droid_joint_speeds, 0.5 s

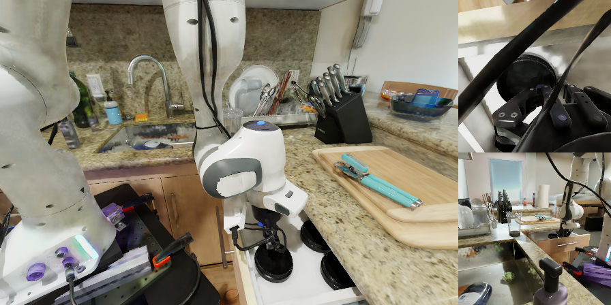R joints -39 29 -2 -147 -13 184 14, 358 -290 54, 10 -10 -99, 69 73 0, 21. Camera 42 -457 512, 62 64 -46, 71 -70 0

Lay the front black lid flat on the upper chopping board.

[-0.02, 0.00, 0.01, 0.01, -0.05, -0.01, 0.03, 1.00]
